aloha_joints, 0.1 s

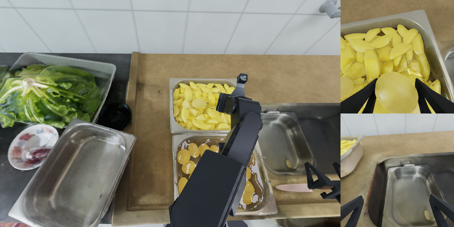R joints 1 5 -2 -113 -6 -1 44, 443 -238 139, 93 -2 -37, -3 -100 -2, 99. L joints 66 -5 -69 44 62 23 -48, 694 34 135, 59 -14 -80, -24 -97 -1, 56. Camera 404 293 646, 43 -5 -90, -4 -100 4
[1.155, -0.081, -1.211, 0.768, 1.091, 0.404, -0.834, 0.56, 0.019, 0.079, -0.042, -1.974, -0.099, -0.013, 0.761, 0.99]

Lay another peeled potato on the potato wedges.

[1.139, -0.066, -1.212, 0.735, 1.096, 0.390, -0.818, 0.51, 0.024, 0.077, -0.040, -1.973, -0.097, -0.014, 0.755, 0.99]
